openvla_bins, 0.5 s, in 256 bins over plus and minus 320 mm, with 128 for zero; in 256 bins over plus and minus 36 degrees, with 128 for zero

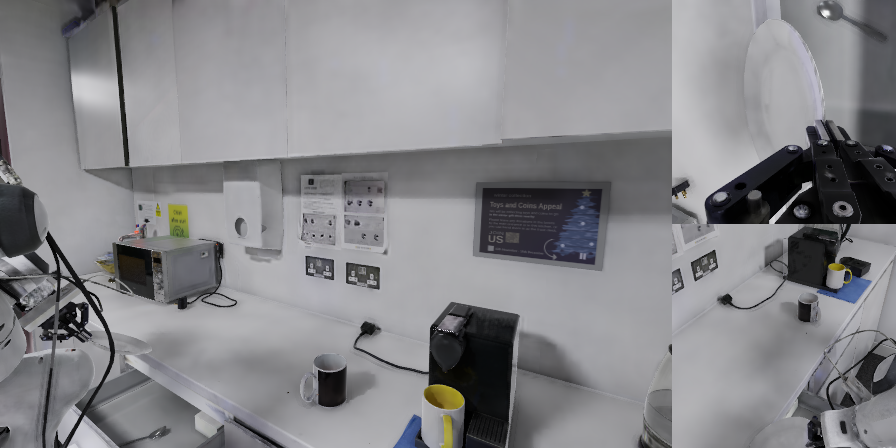R -707 319 932, 34 78 53, -52 63 -58, 4. Camera 559, 0 -99 -12

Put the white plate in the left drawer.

120 138 127 121 120 133 1
